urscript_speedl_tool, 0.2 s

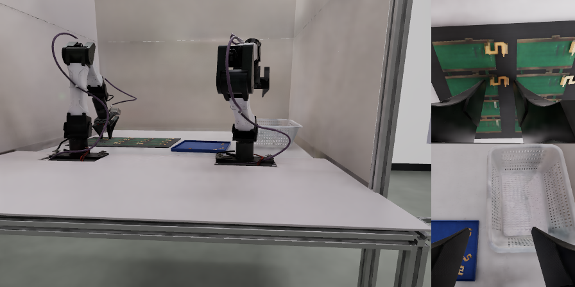R 149 -11 1114, 14 43 89, 99 0 -15, 94. L -558 201 1297, 5 92 40, 99 0 -13, 44. Camera 226, 0 18 98, 100 0 0

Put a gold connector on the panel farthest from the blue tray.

speedl(in_tool([0.000, 0.000, 0.000, 0.00, 0.00, 0.00]), a=5) # right
rq_move(2) # right
speedl(in_tool([0.007, 0.004, -0.032, 0.00, 0.00, 0.00]), a=5) # left
rq_move(136) # left
